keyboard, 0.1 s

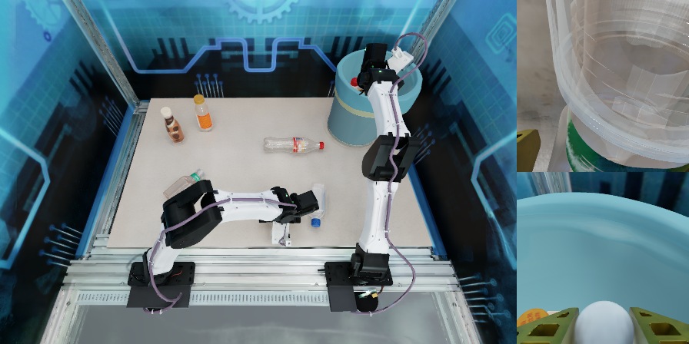R 468 600 713, 77 44 47, 52 0 -85, 30. L 66 829 317, 0 93 37, -100 1 -3, 85. Camera 852, 0 86 50, 100 1 0

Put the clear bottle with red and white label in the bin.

R> x30
